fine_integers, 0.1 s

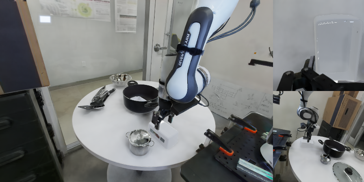R 384 146 72, -1 1 -100, -4 100 1, 82. Camera 45 542 509, 74 -51 -45, -55 -83 2
38352,14601,7213,676,-31318,-116,8157

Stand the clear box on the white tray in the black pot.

38662,14529,5571,852,-31421,-93,8165
